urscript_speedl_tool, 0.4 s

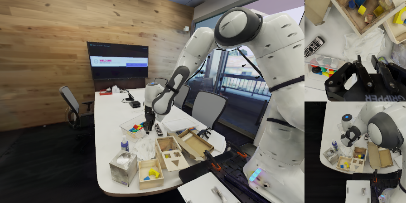R -12 457 665, -4 99 12, -45 9 -89, 34. Camera 656, 1 34 94, 100 -2 0

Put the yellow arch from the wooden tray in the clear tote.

speedl(in_tool([0.146, 0.174, -0.009, -0.09, 0.14, 0.16]), a=5)
rq_move(156)
